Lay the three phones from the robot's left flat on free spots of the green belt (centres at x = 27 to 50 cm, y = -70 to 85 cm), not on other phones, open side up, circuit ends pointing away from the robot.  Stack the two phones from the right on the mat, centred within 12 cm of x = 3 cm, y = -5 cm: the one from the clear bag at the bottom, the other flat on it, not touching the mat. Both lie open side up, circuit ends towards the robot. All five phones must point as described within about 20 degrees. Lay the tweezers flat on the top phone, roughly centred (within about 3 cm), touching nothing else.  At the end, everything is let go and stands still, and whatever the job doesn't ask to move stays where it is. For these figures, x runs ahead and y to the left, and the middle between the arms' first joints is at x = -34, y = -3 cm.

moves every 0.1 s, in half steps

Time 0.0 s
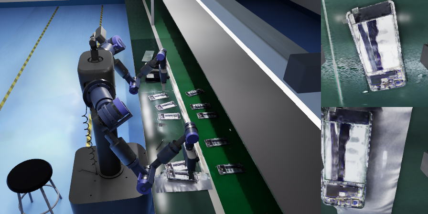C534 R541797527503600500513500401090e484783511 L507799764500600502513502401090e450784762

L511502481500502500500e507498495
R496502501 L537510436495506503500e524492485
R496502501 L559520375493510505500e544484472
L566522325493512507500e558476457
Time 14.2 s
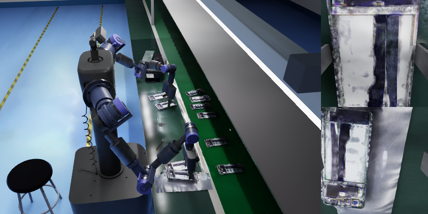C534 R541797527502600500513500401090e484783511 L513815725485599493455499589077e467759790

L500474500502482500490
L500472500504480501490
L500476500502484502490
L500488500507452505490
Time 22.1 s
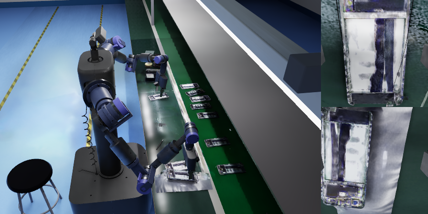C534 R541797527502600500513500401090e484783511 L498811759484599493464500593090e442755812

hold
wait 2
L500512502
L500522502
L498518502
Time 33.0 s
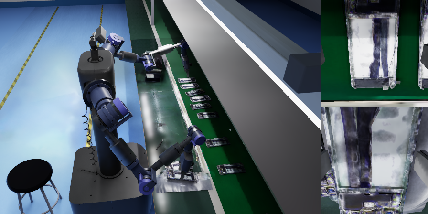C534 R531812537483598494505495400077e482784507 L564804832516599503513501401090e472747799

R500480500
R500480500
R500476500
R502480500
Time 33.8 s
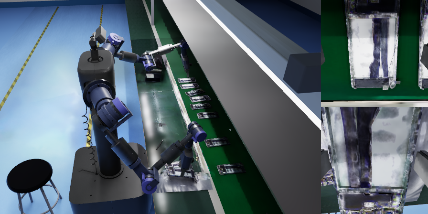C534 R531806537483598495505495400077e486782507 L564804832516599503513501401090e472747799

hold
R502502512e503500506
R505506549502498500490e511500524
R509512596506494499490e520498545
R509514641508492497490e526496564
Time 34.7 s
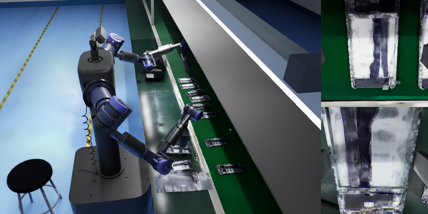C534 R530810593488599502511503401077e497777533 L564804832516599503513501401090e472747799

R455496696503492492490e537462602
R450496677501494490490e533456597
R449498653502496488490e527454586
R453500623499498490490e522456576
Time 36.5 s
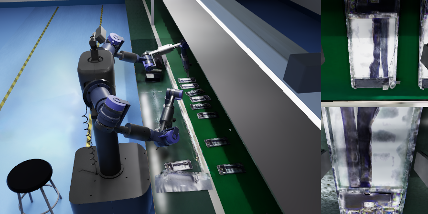C534 R514816642499600502513502401077e502766560 L564804832516599503513501401090e472747799

R498508500
R500506500498500498514
R500502500498500498514
hold
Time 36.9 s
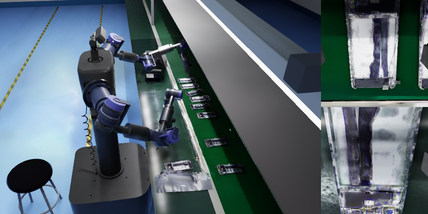C534 R514817642500600502513501401090e502767561 L564804832516599503513501401090e472747799

hold
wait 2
R500488500
R502476500
R500480500
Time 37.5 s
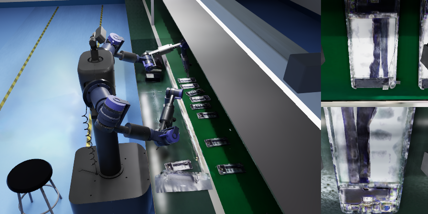C534 R514815641500600501513501401090e502766561 L564804832516599503513501401090e472747799

R500480500e489504509
R500474500e488504513
R498474502
R500474500
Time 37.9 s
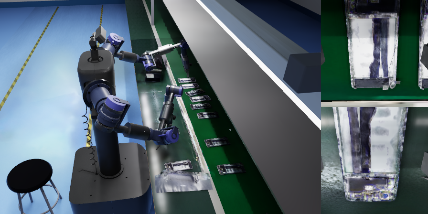C534 R514810641500600501513501401090e501766563 L564804832516599503513501401090e472747799

R500482500
R500494500
hold
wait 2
R508502485500500502500e502504488
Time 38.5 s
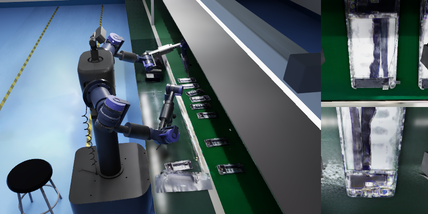C534 R514808641500600501513501401090e502766562 L564804832516599503513501401090e472747799

R530508444499498508500e506516456
R553518390500496514500e509530418
R570524340500498516500e506538382
R576524300498500516500e501536359
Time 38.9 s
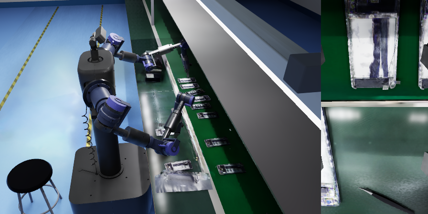C534 R526811615490599501517503401090e503771544 L564804832516599503513501401090e472747799

R570516279498498514500e494530350
R559508274497498510500e486520351
R545500290495498507500e482508364
R526494336e482500395
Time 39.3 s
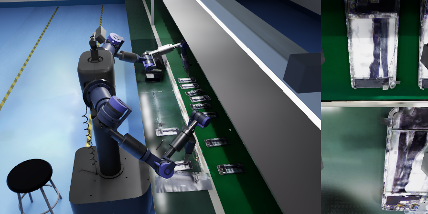C534 R538812570483599499519502402090e501775516 L564804832516599503513501401090e472747799

R514494399e487498434
R505498460e495498475
R501500492
hold
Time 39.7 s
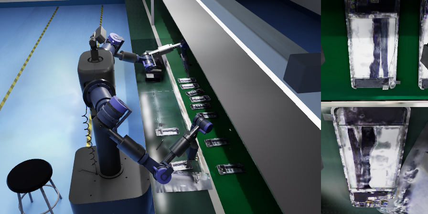C534 R539811561483599498518501402090e499775508 L564804832516599503513501401090e472747799

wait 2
R494510499500498500500
R486520500
R486522500500498502500
R494524499
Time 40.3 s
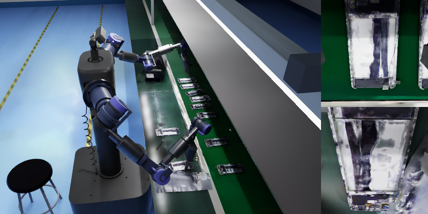C534 R537815561483599498520501402090e497776507 L564804832516599503513501401090e472747799

R498524500
R498516500
R500508500
R500506500
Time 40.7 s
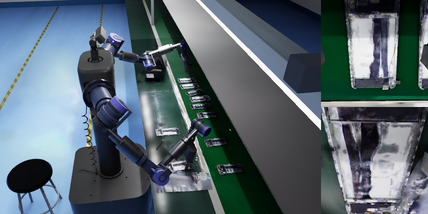C534 R537817561483599498520501402090e496777507 L564804832516599503513501401090e472747799

R500504500500500500478
R500502500500500500478
R500500500500500500492
R500500500500500500492
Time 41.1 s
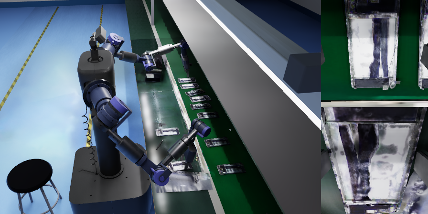C534 R537818561483599498520501402077e496777507 L564804832516599503513501401090e472747799

R500500500500500500492
R500488500
R500476500
R500480500
R502480500
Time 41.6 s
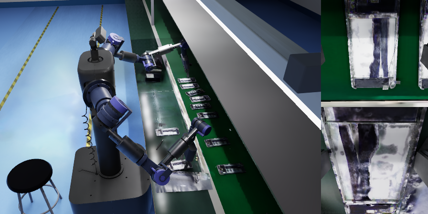C534 R536815560482598497521501402077e497776507 L564804832516599503513501401090e472747799

R500474500
R500472500
R500472500
R502472500
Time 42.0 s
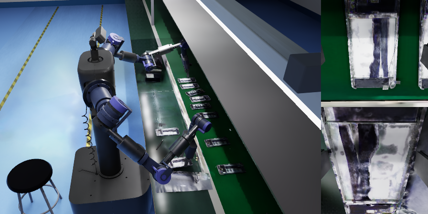C534 R536809560482598497521501402077e499775508 L564804832516599503513501401090e472747799

R502484500
hold
hold
hold
R501504524e504500517
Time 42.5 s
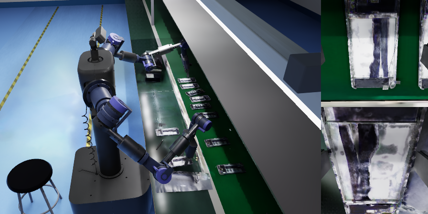C534 R537808561483598498521501402077e500774512 L564804832516599503513501401090e472747799

R500512591504504503490e514500562
R493514671507506505490e522494618
R479512729507506507490e525482661
R461504755502504502490e520464682
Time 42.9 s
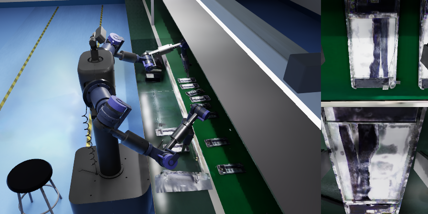C534 R534811600479598502514505401077e504771536 L564804832516599503513501401090e472747799

R446494749498504498490e507450683
R440486716497502494490e496444663
R446486662495500491490e489448628
R465490594497500494490e489466577
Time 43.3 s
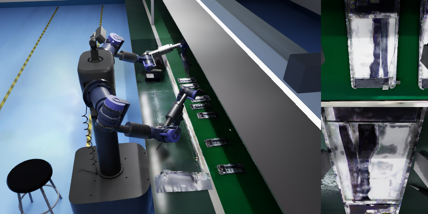C534 R522809641482598500513503401077e503762566 L564804832516599503513501401090e472747799

R487494535e496486530
R499498506
hold
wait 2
R500510500
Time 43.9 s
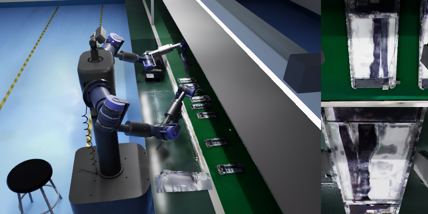C534 R521809644483599500513502401077e503761569 L564804832516599503513501401090e472747799

R500520500
R500522500
R500520500
R500514500
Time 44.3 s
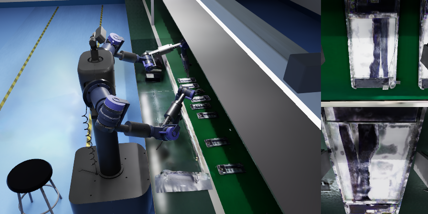C534 R521813644483599500512502401077e502762569 L564804832516599503513501401090e472747799

R500510500
R500508500e487508506
R500504498500500500514e489506507
R498502498500500500514
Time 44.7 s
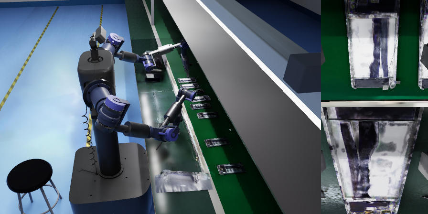C534 R522815643484599500511502401088e501763569 L564804832516599503513501401090e472747799

hold
hold
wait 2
R500488500
R500476500
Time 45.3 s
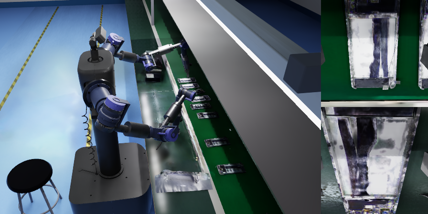C534 R522814643483599499512501401090e501763569 L564804832516599503513501401090e472747799

R500480500
R502480502
R500474502
R500480500
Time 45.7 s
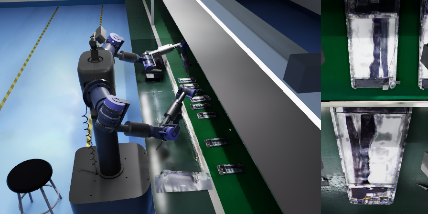C534 R522809643483599499512501401090e502761570 L564804832516599503513501401090e472747799

R500492500
Re493502507
Re493502507
hold
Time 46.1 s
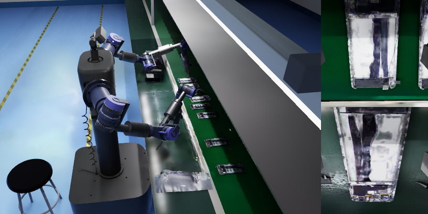C534 R522808643483599500511502401090e501761570 L564804832516599503513501401090e472747799

hold
hold
R501498496500494498500e505500495
R498492482505474495500e515504476
R489486462507448491500e527508449
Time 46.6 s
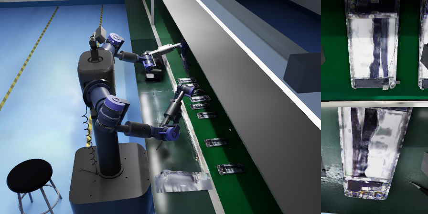C534 R520806641486599500528504404090e503762566 L564804832516599503513501401090e472747799

R474490442506428489500e536508430
R454500421501416492500e537508418
R439514401495414495500e536506412
R431522396492420501500e529502417
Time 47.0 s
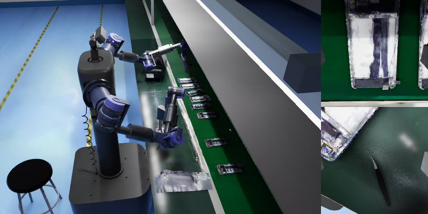C534 R509807624493600494580502439090e510763551 L564804832516599503513501401090e472747799

R440522405492434503500e522500430
R462514436494460503500e512500457
R487506474496486501500e504500484
hold
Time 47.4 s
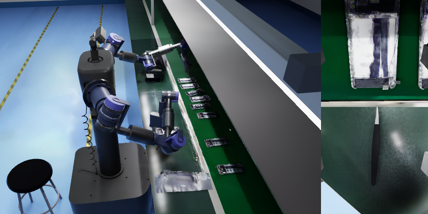C534 R502809613494599488592501462090e513763542 L564804832516599503513501401090e472747799

hold
hold
hold
R499510494500502500460
R498520488500504500460
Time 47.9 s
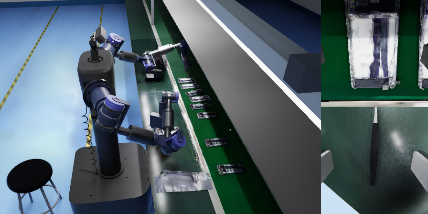C534 R502811612494599488592501461063e512764541 L564804832516599503513501401090e472747799

R498522484500504500460
R498522484500504500468e474530484
R499514490500504500484e473528492
R496516497500502500495
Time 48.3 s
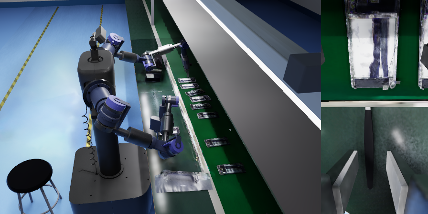C534 R502815609493599488591501458025e509768538 L564804832516599503513501401090e472747799

R500518500
R500518500
R500514500
R500510500
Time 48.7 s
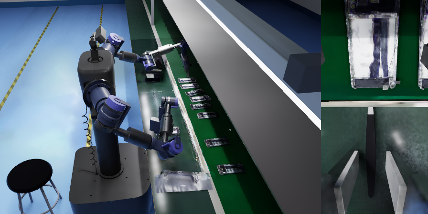C534 R501818610494599488591501459024e508769538 L564804832516599503513501401090e472747799

R500504500500500500482e488510500
R500500500500500500482e490508503
hold
hold
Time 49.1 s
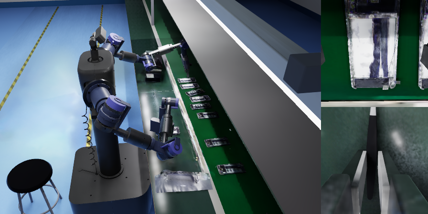C534 R502818609494599488591500458010e507770538 L564804832516599503513501401090e472747799

hold
R500488500
R500476500
R500480502
R500480502
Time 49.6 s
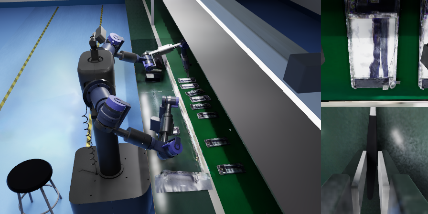C534 R502815608493599487591501458010e507769538 L564804832516599503513501401090e472747799

R500474500
R500472500
R500484502e493506509
R500496502e489508505
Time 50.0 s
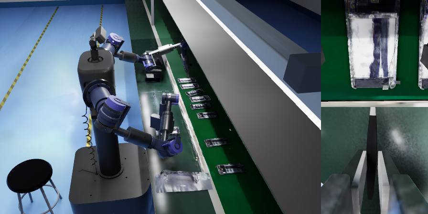C534 R502811609494599488591501458010e508769540 L564804832516599503513501401090e472747799

hold
hold
hold
R506498513502508498491e497500508
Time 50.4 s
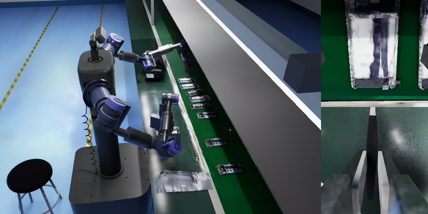C534 R502811609494599488590500457010e507769542 L564804832516599503513501401090e472747799

R524490548506532497491e489502533
R541480584509558495504e477502565
R547478603508574497500e466498588
R540482606506582501490e459496597
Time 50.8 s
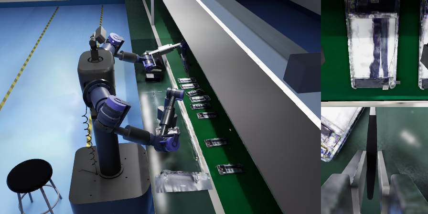C534 R511807627493600497560501420010e502769555 L564804832516599503513501401090e472747799

R527490597501584504491e453492596
R512498578497572508504e454488587
R498502556495554509500e461488567
R493502533497532508490e474492541
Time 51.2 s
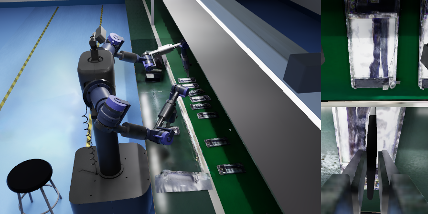C534 R514807641487599499515501401010e493767571 L564804832516599503513501401090e472747799

R496502514500512502491e490498515
R500500502500502500504
hold
R500500500500500500490
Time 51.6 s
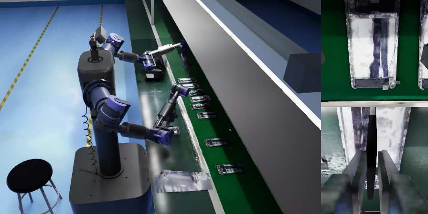C534 R514807642486599500512502401010e492767572 L564804832516599503513501401090e472747799

hold
R500512500500500500504
R500524500
R500528500500500500490
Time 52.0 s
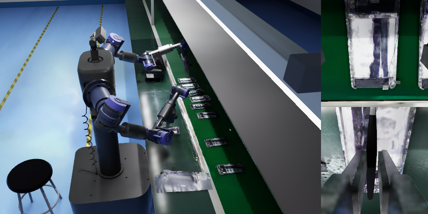C534 R513810643486599500512502401010e492768572 L564804832516599503513501401090e472747799

R500524500
R500516500500500500504
R500512500
R500506500500500500515
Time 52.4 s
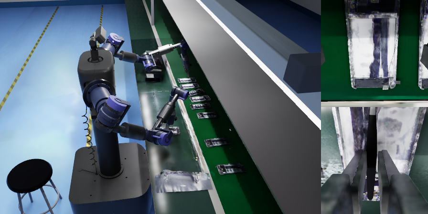C534 R513813643486599500512502401015e491769571 L564804832516599503513501401090e472747799

R500502500500500500515e509498495
Re509498495
hold
hold
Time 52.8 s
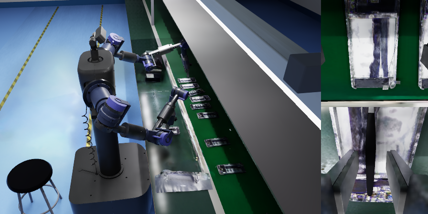C534 R513813643486599500513502401025e491769571 L564804832516599503513501401090e472747799

hold
R498488500
R500476500
R500480500
R500480500500500500540
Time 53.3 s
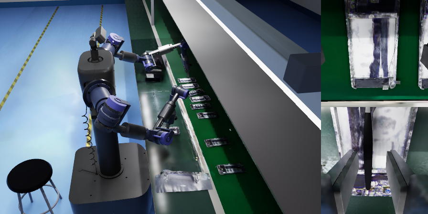C534 R513810642486599499512501401034e492768571 L564804832516599503513501401090e472747799

R500474500500500500540
R500472500500500500540
R500472500500500500526
R500472500500500500510
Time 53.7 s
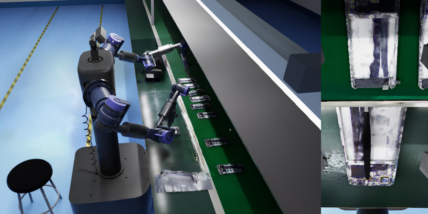C534 R514805642486599499512501401089e494766573 L564804832516599503513501401090e472747799

R500472502
R500472502
R500476502
R500488500
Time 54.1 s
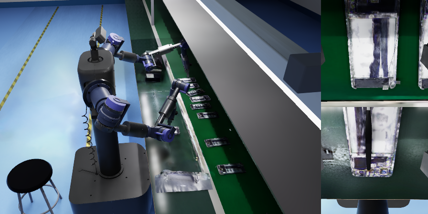C534 R514799642486599499512501401089e495764574 L564804832516599503513501401090e472747799

Re509496495
hold
hold
hold
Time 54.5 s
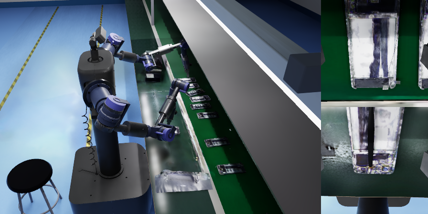C534 R513799643485599499513501401089e496763574 L564804832516599503513501401090e472747799

hold
hold
hold
hold
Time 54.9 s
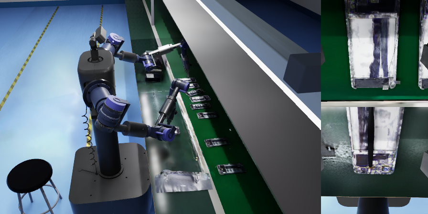C534 R513799643485599499513501401089e496763574 L564804832516599503513501401090e472747799

hold
hold
hold
hold
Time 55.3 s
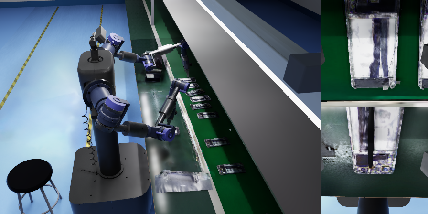C534 R513799642485599499512501401089e496763574 L564804832516599503513501401090e472747799

hold
hold
hold
hold
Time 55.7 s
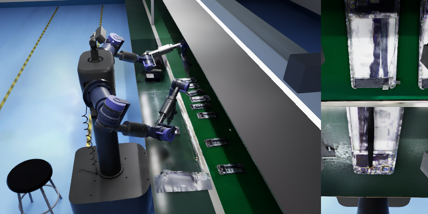C534 R513799642485599499512501401089e496763574 L564804832516599503513501401090e472747799

done
